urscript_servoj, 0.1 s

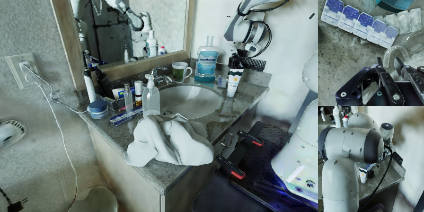R joints -33 23 -16 -119 20 149 67, 427 -464 41, 17 -6 -98, 74 -65 17, 31. Camera 85 544 382, 60 -62 -51, -72 -69 0
servoj([-0.5692, 0.3984, -0.2746, -2.0684, 0.3420, 2.6037, 1.1638])
rq_move(164)

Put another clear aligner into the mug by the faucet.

servoj([-0.5869, 0.4004, -0.2608, -2.0608, 0.3703, 2.5980, 1.1385])
rq_move(165)
